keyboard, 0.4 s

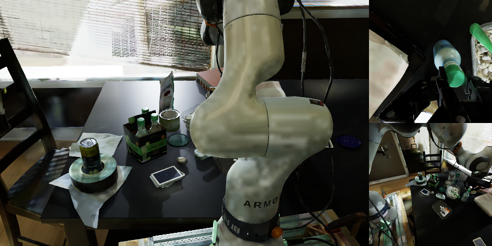R 193 623 1229, 0 100 0, -82 0 -57, 26. Camera 772, -1 53 85, 100 1 0

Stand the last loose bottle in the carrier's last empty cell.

> a6 r70 s1 x25
